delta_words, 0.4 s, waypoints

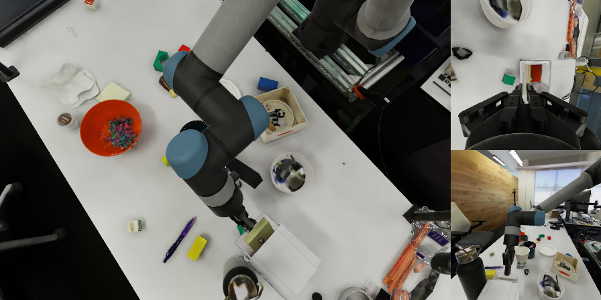R 50 684 18, 40 82 -40, 59 -57 -57, 10. Camera 806, 0 96 28, 100 0 0

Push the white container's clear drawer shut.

R right 20 up 15 near 18 tipnear 4 tipright 4 close 1
